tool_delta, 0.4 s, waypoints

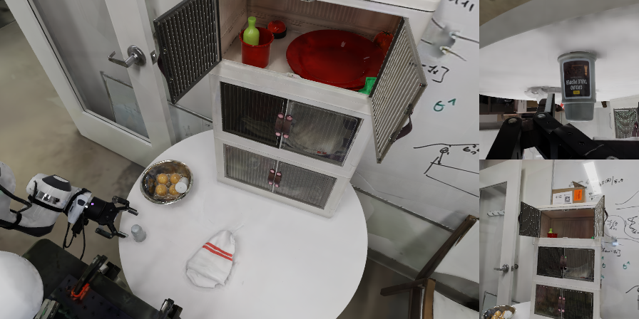R -376 1046 500, 83 51 -21, 25 -2 97, 82. Camera 1100, 0 80 60, 100 0 0

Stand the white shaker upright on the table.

R389555439529523539487
